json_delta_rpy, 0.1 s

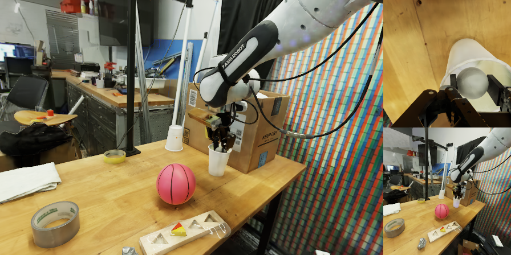R 550 -232 96, -3 -16 -99, 98 -19 0, 39. Camera 139 362 404, 66 -69 -30, -69 -71 10

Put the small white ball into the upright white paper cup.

{}
